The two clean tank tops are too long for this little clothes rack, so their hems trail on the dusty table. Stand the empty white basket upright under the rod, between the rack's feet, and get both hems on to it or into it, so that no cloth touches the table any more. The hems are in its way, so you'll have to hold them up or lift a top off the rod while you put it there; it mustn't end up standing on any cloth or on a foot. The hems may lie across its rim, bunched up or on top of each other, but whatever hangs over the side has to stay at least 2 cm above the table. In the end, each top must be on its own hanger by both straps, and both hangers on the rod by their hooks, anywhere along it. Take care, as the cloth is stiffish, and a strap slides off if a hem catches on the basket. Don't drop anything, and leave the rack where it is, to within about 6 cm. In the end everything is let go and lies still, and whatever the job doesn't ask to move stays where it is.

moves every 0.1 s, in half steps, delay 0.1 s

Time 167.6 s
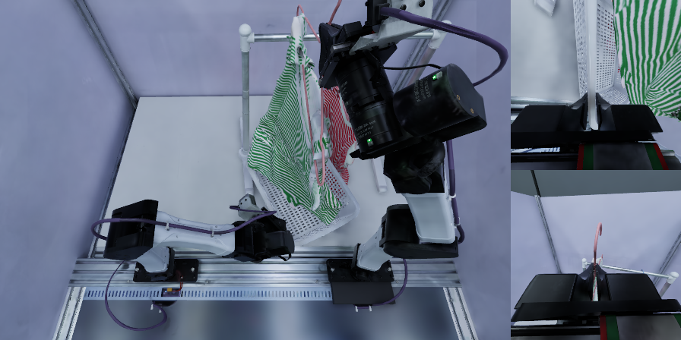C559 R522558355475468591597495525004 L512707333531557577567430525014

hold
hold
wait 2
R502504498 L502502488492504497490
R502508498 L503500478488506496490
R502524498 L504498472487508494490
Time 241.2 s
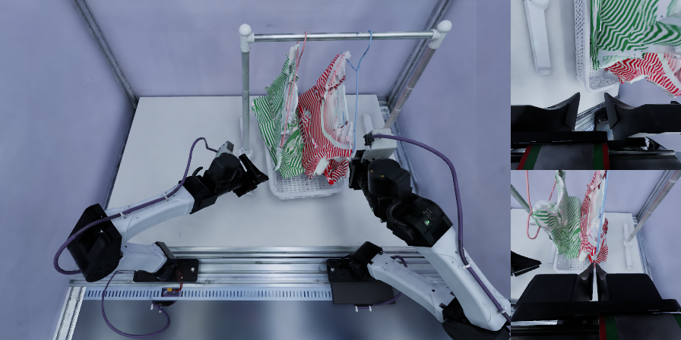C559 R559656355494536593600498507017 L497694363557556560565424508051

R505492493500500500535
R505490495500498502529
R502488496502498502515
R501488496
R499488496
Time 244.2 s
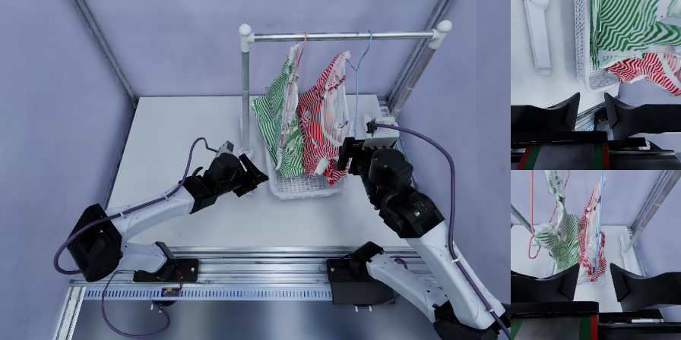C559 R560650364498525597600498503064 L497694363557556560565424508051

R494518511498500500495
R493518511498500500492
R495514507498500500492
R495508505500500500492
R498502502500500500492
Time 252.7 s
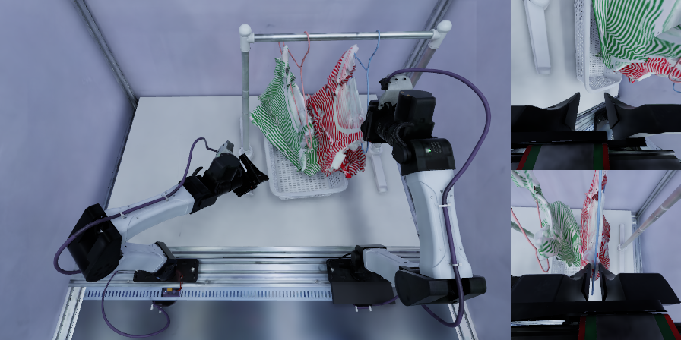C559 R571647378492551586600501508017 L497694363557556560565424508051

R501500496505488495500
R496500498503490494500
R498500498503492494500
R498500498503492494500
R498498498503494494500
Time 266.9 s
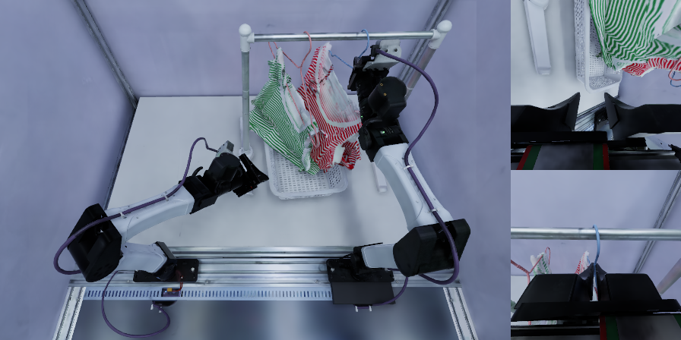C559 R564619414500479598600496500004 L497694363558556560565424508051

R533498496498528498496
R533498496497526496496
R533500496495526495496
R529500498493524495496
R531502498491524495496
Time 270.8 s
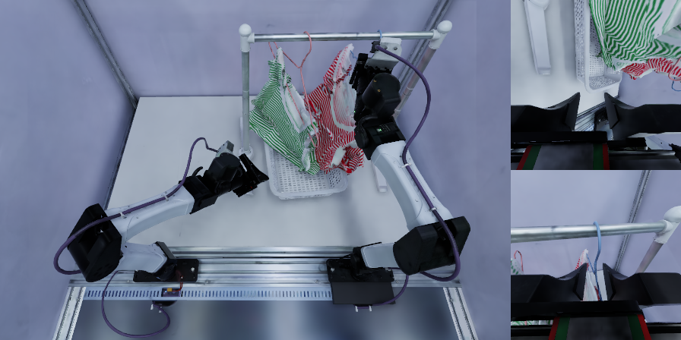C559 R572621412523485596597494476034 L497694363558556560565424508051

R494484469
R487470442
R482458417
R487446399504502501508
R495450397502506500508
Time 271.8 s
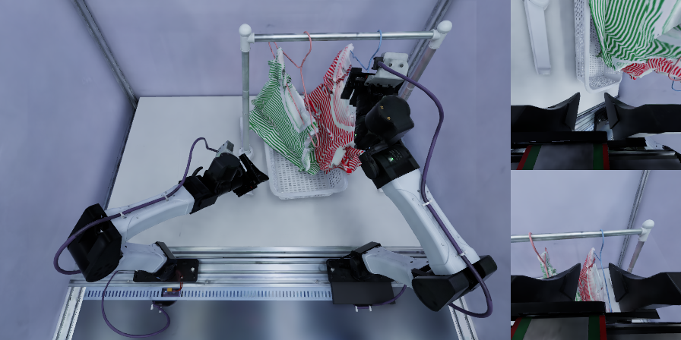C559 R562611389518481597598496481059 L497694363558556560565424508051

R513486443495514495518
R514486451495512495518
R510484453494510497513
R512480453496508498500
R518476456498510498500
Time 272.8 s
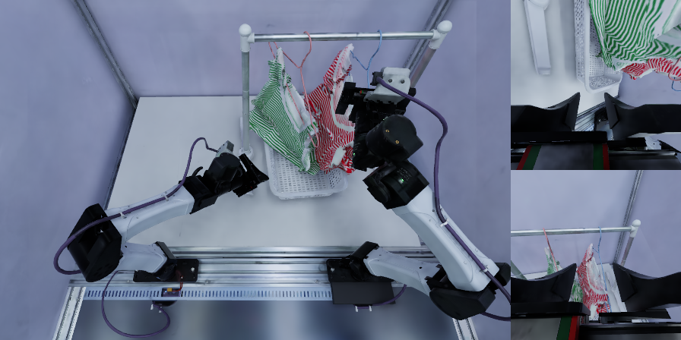C559 R560608375520483596597494478077 L497694363558556560565424508051

R517478474500506500500
R519480480500508500500
R518484484500506498500
R516486486
R516484488
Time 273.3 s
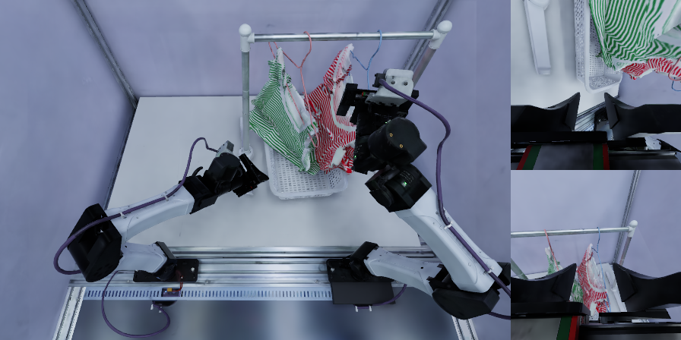C559 R560607373521483596597494478077 L497694363558556560565424508051

R516486488
R513486490
R511490491
R506496497
hold
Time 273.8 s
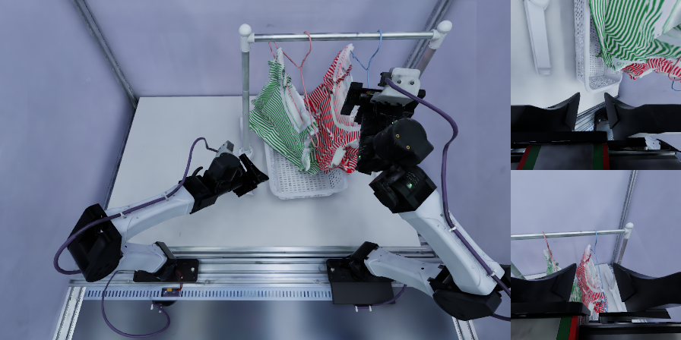C559 R562605371522482596597494476077 L497694363558556560565424508051

R498504502
R496504501
R498502502
hold
hold
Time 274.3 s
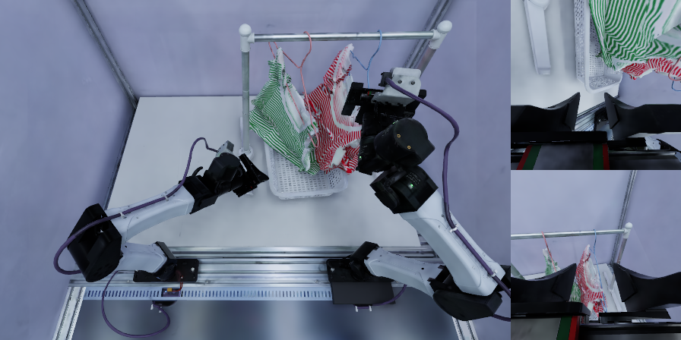C559 R562605371523483596597493476077 L497694363558556560565424508051

R498502502
R496502501
hold
hold
hold
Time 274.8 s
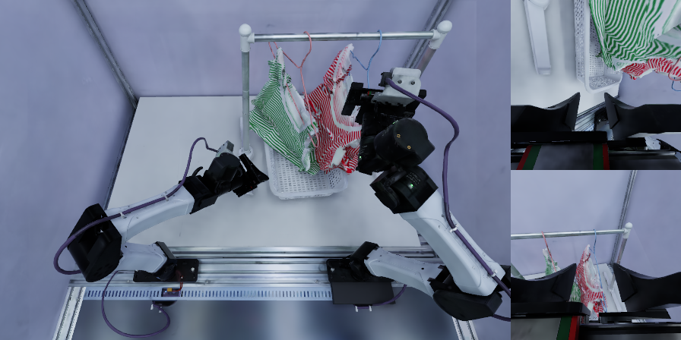C559 R562605371523483596597493476077 L497694363558556560565424508051

hold
hold
hold
hold
hold
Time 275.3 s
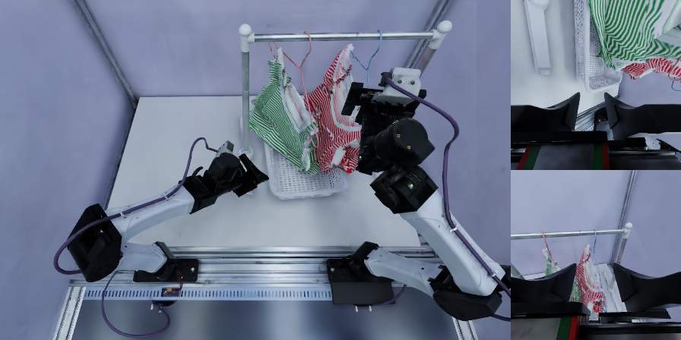C559 R562605371523483596597493476077 L497694363558556560565424508051

done
